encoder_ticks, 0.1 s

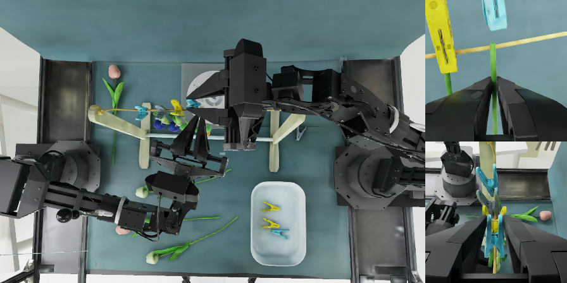R joints -21 -1 -24 23 53 -27, 118 26 498, 2 91 -42, 100 0 4, 13. L joints -14 9 1 92 90 -105, 109 28 397, 97 -23 4, -23 -97 7, 2. Camera 7 -20 975, 10 4 -99, 1 -100 -3
1810,2038,1772,2315,2653,1738,13,1893,2150,2059,3100,3076,857,2

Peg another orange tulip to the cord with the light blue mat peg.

1810,2036,1773,2320,2654,1735,10,1893,2154,2062,3105,3077,857,0
